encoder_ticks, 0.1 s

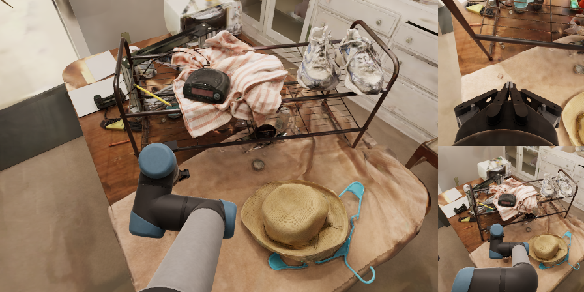R joints -157 -75 118 -156 -83 -21, 470 381 135, 30 26 -92, 71 -70 3, 1. Camera 150 8 872, 54 33 -77, 52 -85 0
264,1199,3394,272,1106,1809,1

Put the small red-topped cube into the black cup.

262,1203,3388,285,1121,1758,2
